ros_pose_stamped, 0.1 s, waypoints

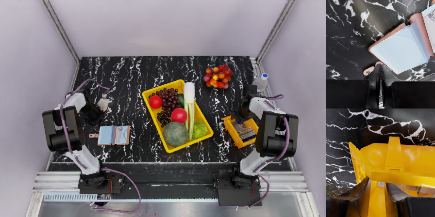R 298 -349 31, 20 -18 -96, -92 -38 -12, 19. L 253 358 36, 2 -19 -98, -53 -83 15, 0. Camera -172 14 963, 50 1 -86, 0 -100 -1
right_pose: {position: {x: 0.2982, y: -0.3487, z: 0.0308}, orientation: {x: 0.818, y: -0.559, z: 0.134, w: 0.016}}
right_gripper: {position: 0.0190}
left_pose: {position: {x: 0.2527, y: 0.3582, z: 0.0355}, orientation: {x: 0.957, y: -0.275, z: 0.035, w: 0.090}}
left_gripper: {position: 0.0000}

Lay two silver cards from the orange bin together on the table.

right_pose: {position: {x: 0.3028, y: -0.3481, z: 0.0328}, orientation: {x: 0.821, y: -0.554, z: 0.142, w: 0.007}}
right_gripper: {position: 0.0202}
left_pose: {position: {x: 0.2525, y: 0.3580, z: 0.0350}, orientation: {x: 0.957, y: -0.274, z: 0.034, w: 0.090}}
